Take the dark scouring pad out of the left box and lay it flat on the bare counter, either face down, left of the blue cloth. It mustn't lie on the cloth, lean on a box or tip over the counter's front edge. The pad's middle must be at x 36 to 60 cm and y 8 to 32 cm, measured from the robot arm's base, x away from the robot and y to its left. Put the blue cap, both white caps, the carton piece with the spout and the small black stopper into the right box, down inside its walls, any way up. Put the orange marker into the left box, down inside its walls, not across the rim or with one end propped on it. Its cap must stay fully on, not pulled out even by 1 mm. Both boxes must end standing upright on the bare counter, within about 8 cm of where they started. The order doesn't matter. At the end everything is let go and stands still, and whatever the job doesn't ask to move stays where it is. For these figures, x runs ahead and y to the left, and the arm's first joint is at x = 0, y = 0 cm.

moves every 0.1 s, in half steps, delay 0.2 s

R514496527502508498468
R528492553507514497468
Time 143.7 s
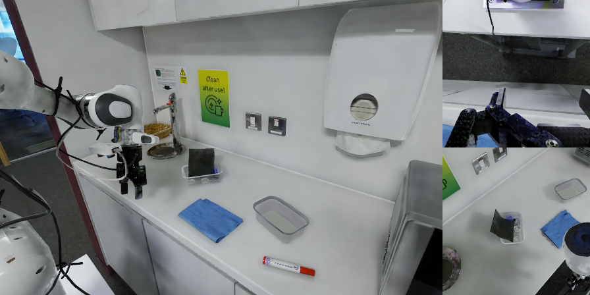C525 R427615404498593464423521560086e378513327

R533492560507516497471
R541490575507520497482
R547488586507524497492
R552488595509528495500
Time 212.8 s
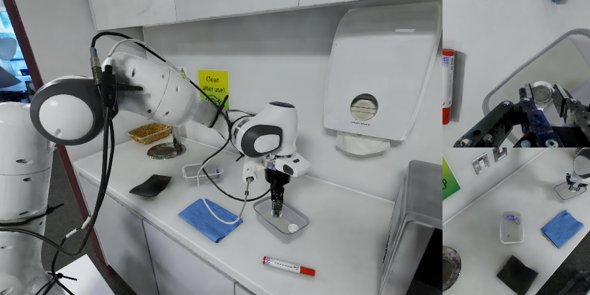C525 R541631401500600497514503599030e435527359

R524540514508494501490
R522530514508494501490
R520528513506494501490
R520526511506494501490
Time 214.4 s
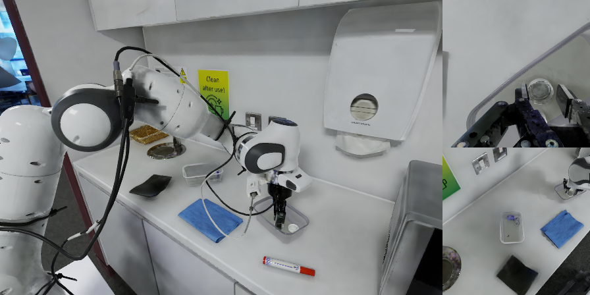C525 R543642402500600498512502599039e440531361

R514502504
R510498504
R503496505
R500496502
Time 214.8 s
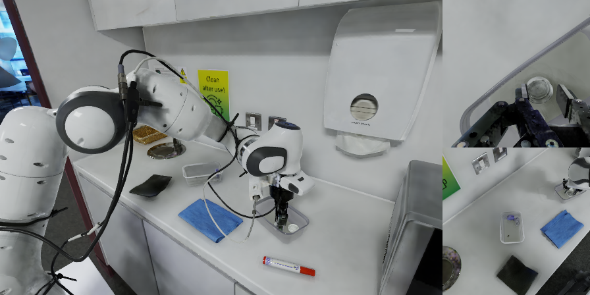C525 R545643402500600500511500599039e441533362

R496498501
R494500501
R494500499
R494500499
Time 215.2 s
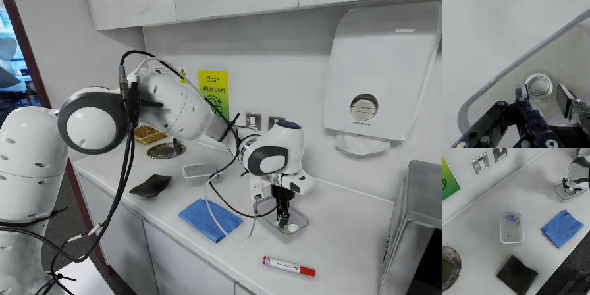C525 R545643403500600500511500599039e442533362

R494500499
R494500499
R496500499
hold
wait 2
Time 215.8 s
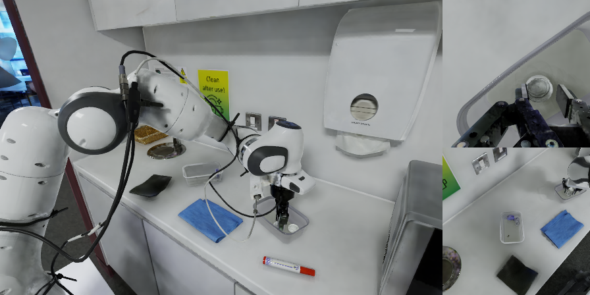C525 R545643403500600500511500599039e442533362

R498468498
R498438498
R498404502
R493378503
R478394525498498498500
R463418543496496497500
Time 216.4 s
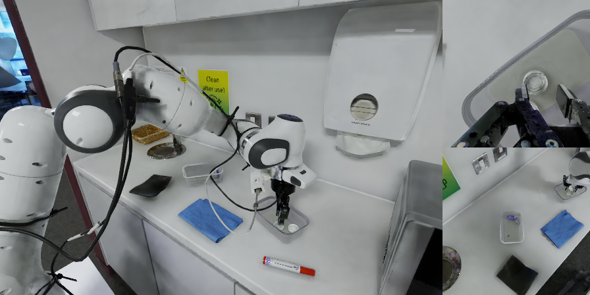C525 R545636404499600501510499599039e440532361

R455448554494494499500
R449476563492494499508
R449490565492496497509
R449498565490496496506
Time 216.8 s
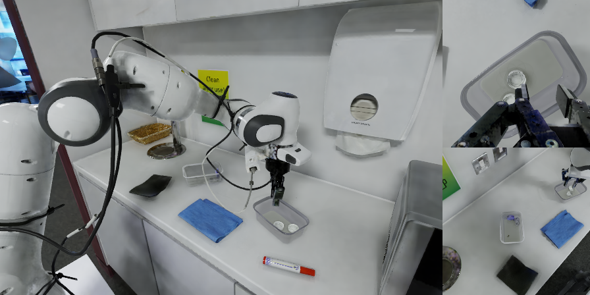C525 R540624411498600502506498600040e436528361

R463498539490498496500
R462498536491498494500
R461496540491498494500
R453498551491498494500
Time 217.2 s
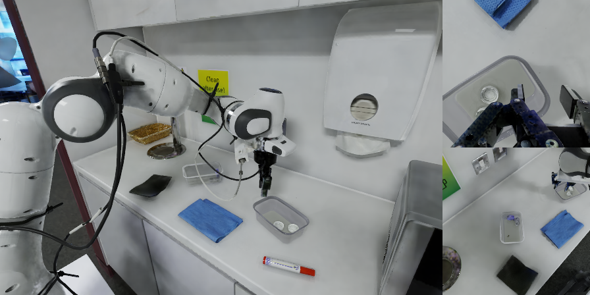C525 R533624422498600501502499600048e434528364

R462496536491498494500
R459496540491498494500
R459496544491498494500
R453496553491496494500
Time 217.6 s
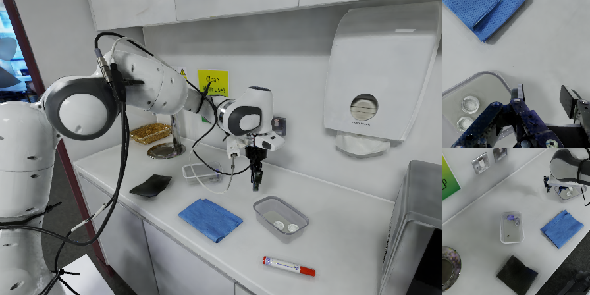C525 R527624431498600500499500600048e432528366

R465496539493498495500
R467496543493498495500
R466496547491498494500
R462496559491498493500
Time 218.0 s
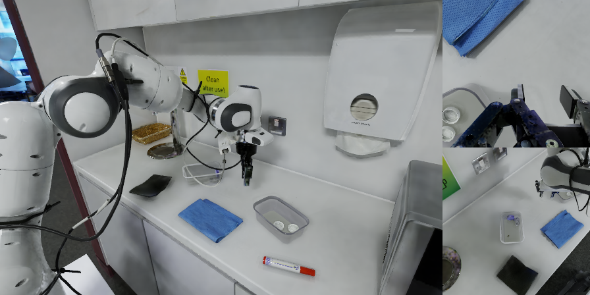C525 R519624440497600499495501600048e430528368

R475498545491498493500
R474502550491498493500
R473504554491498494500
R469504566491498494500
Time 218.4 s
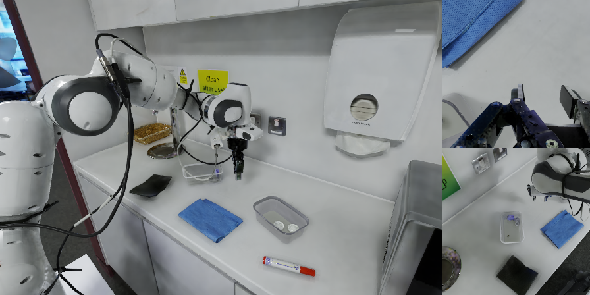C525 R512624449498600498491502600048e429528371

R482504552493498493500
R479506555493498493500
R477506557493498493500
R469504568491496493500
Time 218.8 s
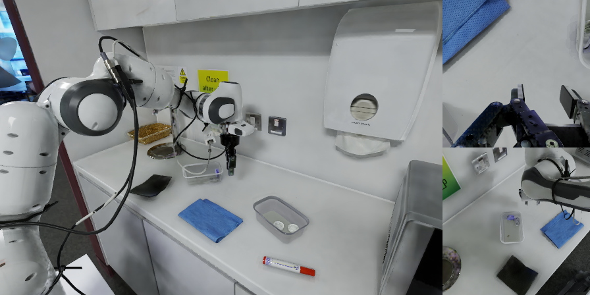C525 R506624458498600497488503599048e428530374

R482504552491498493500
R479504557493498493500
R481504558493498493500
R481504558493498493500
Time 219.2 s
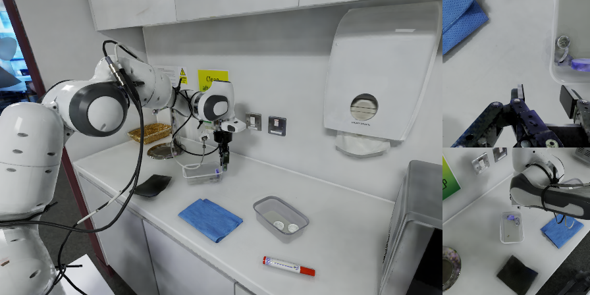C525 R499624467498600496484504599048e427532378

R483504554493500493500
R486504548493500493500
R494504540493500493500
R499504532493502491500
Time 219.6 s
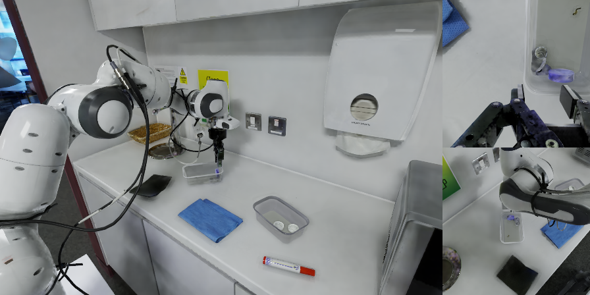C525 R494624475498600495481505598048e427535382

R502504527495502491500
R502504523495502491500
R501502520495502493500
R501502518495502493500
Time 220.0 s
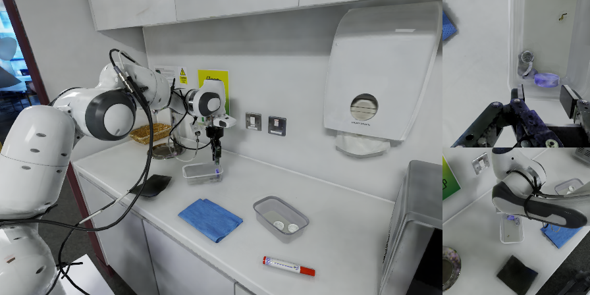C525 R491625480498600494479506598048e427537385

R501502518495502493500
R503502517495504491500
R506504511495504491500
R509504507495504491500
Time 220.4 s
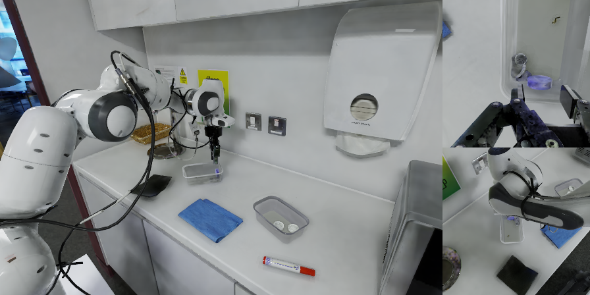C525 R490625482498600494478506597048e427539386

R512502504495504491500
R512502504495504491500
R510502502495504491500
R508502503495504493500
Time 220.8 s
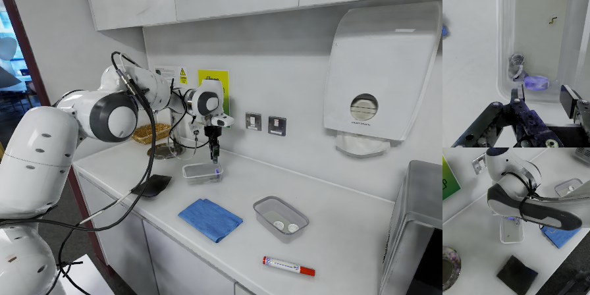C525 R490625483498600494478506597048e427539387

R504502503
hold
hold
hold
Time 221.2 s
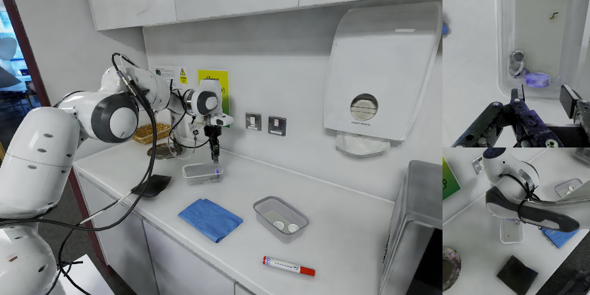C525 R490625483501600491480509598048e427540388

hold
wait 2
R501524496
R501546496
R499570496
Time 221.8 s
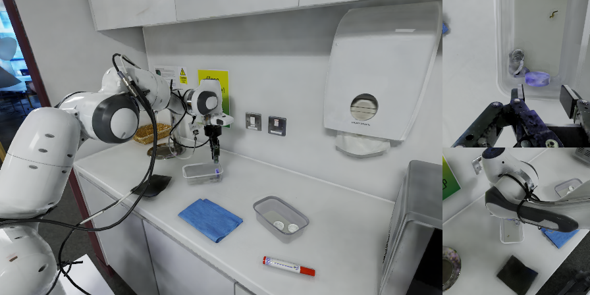C525 R491625483502600491480509598048e427540388

R500584498
R500576498
R498560498
R498536498
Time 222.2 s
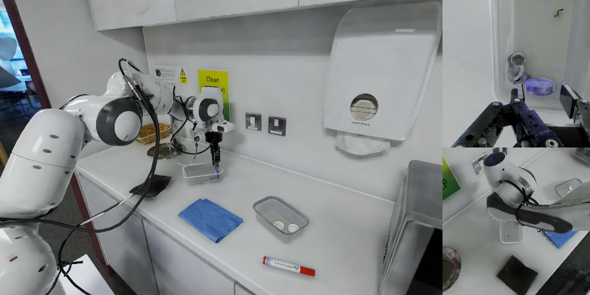C525 R491634483501599490480510598048e429543389

R498520498
R498508498
R498504498
R498504498
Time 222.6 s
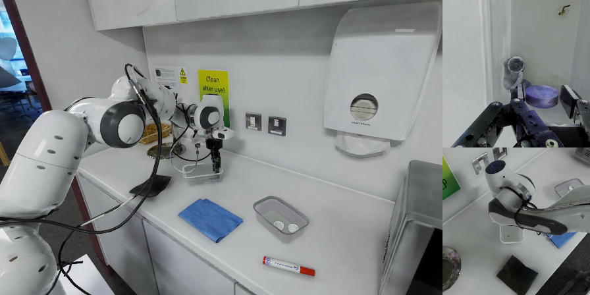C525 R491640483501599490480510597048e429545391

R498504498
R497504495502500498460
R497500493502500500460
R497496493502500500460
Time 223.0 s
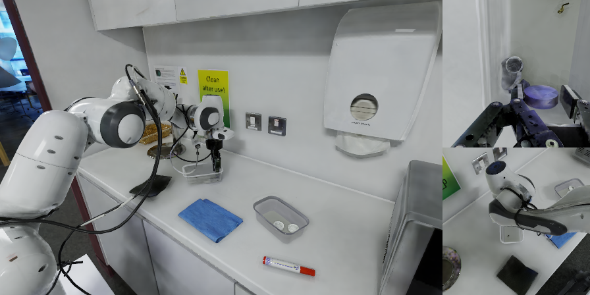C525 R491641484501600491480509598048e429545391

R497494493500500500462
R497494495500500500462
R498496498500500500462
hold
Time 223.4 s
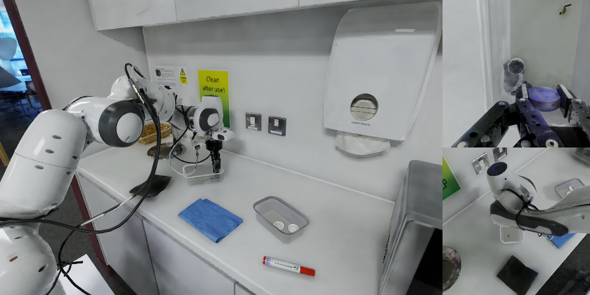C525 R491641483502600491480509598038e429544390

hold
hold
hold
R500496502
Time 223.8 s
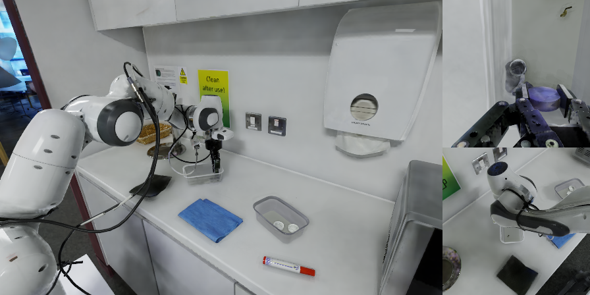C525 R491640483502600491480509598038e429543389

R500490502
R498478502
R496466501
R490448498
R486432496
R481414493
R477402494
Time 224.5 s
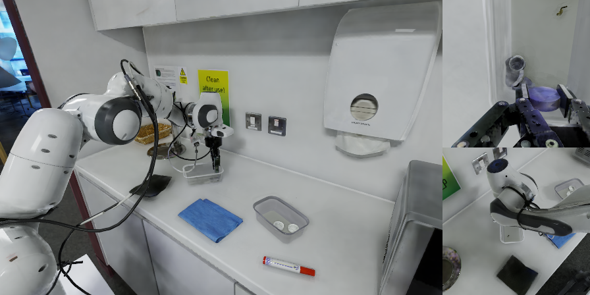C525 R491636483503600492480508598038e428541388

R478426499
R484456501
R487484504
R491500505497500506490
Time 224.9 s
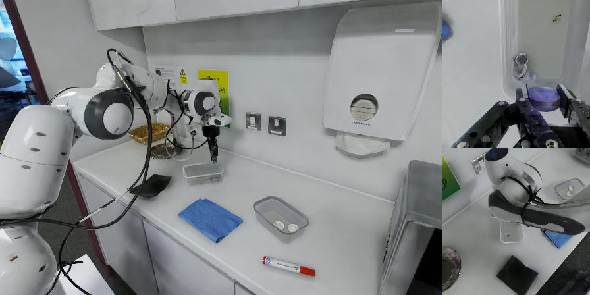C525 R489624482504600492480508598038e425537386

R491504505497500506490
R493504507
R494502509
R498502512
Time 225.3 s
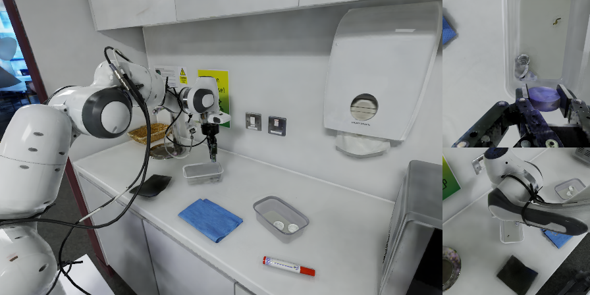C525 R488622481503600492480509598038e425536385

R500502510
R503502509
R501502506
hold
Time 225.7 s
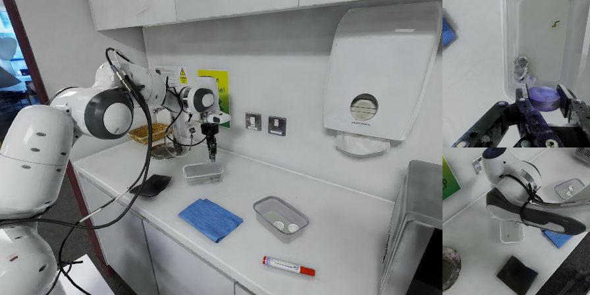C525 R488622481502600491480510598038e425537386

hold
hold
hold
hold
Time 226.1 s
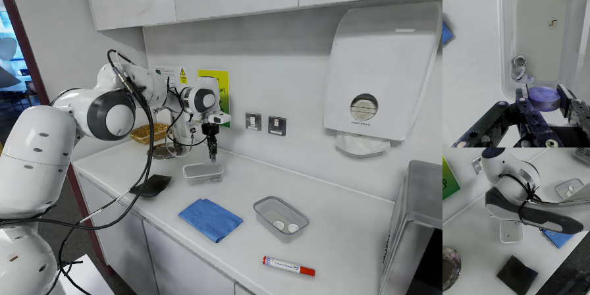C525 R488623482501600491480509598038e426538386

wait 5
R517498472500504500490
R534496449500510500490
R537496443500510500490
R542494430500512500490
R543492422500514498490
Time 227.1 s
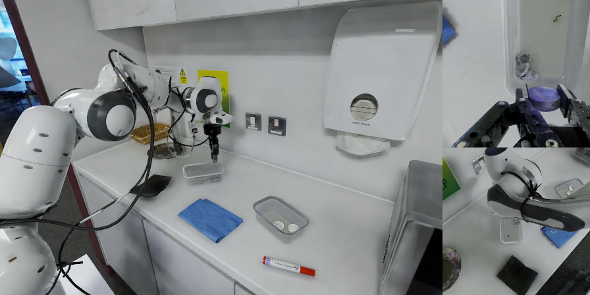C525 R491623480501600491483509598038e427538385

R544492414500514498490
R534492428502512498490
R536494429503512496490
R538494427503512496490
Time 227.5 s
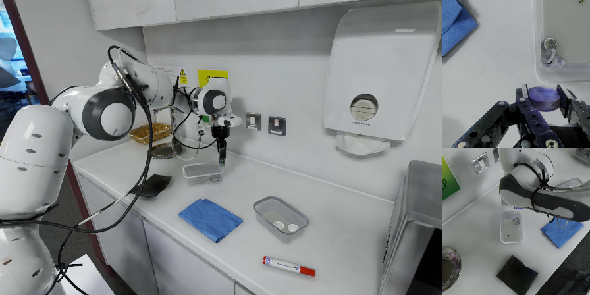C525 R499622470499600490490510599038e429536382

R545496420503514496490
R537496433503510496490
R539496431503510496490
R540496427503512496490
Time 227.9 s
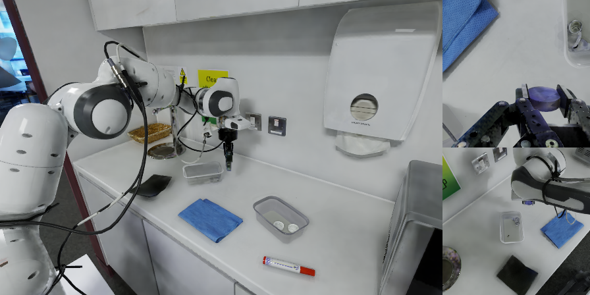C525 R506621460498599490498510599038e429533378

R547494422503512496490
R537494433505510497490
R539494431505510497490
R542494430505510497490
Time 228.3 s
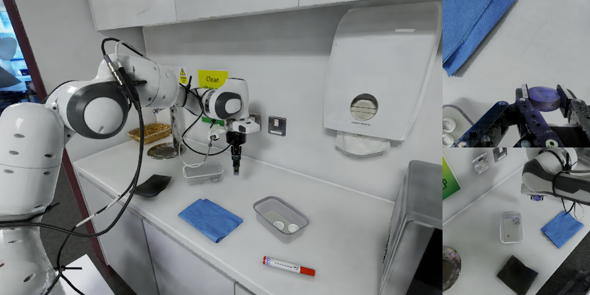C525 R513621450498599490506510599038e431532374

R547494422503510496490
R539496435503508496490
R539496433503508496490
R541496432503508496490
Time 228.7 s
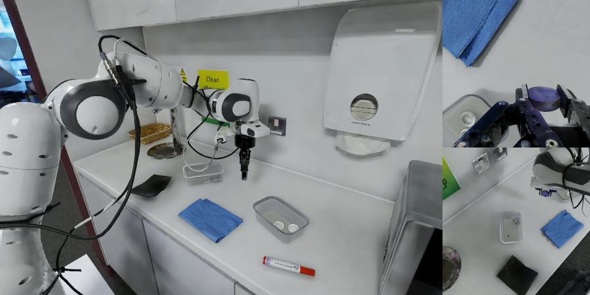C525 R519620441497599490513510599038e432530371

R546494424503510496490
R539496435505508497490
R541498434504508499490
R544500430504508499490
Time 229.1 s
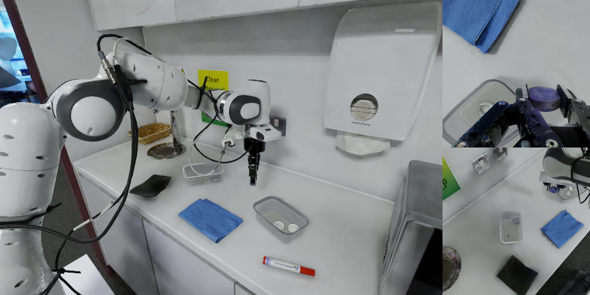C525 R527620430497599490521510597038e434530369

R548500425503510496490
R540502438503508496490
R536528449503506496490
R531552458503504496490
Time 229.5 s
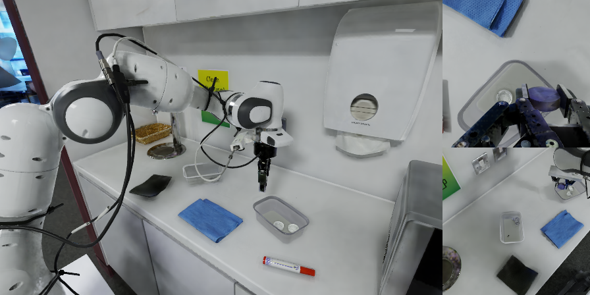C525 R534620420496600491528510596038e435530366

R530566464501502496490
R524574474
R517568484
R511558494
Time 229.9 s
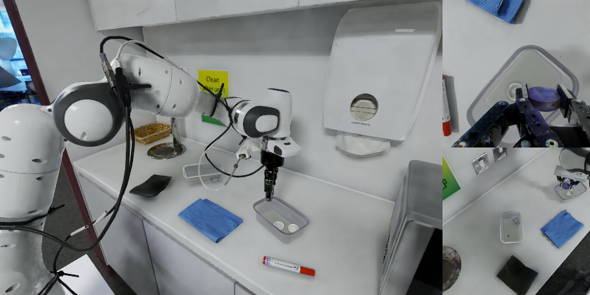C525 R538625413496600491532510594038e437531365

R509548497
R507538497
R507528497
R507524497
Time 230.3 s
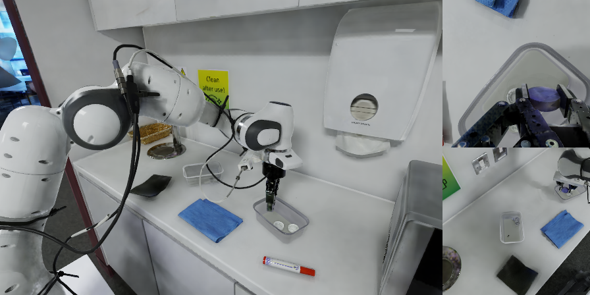C525 R539634412495599491533510594038e440533366

R507522497
R507524497
R507524497
R507522497
